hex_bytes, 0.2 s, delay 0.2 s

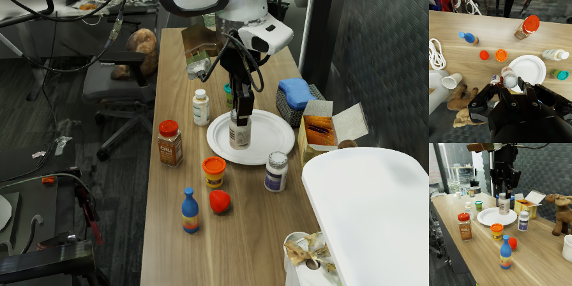R 48 467 635, 2 100 2, -13 -2 99, 39. Camera 635, 0 65 76, 100 1 0

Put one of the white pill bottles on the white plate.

73BA6E8DB8087F977BFEB
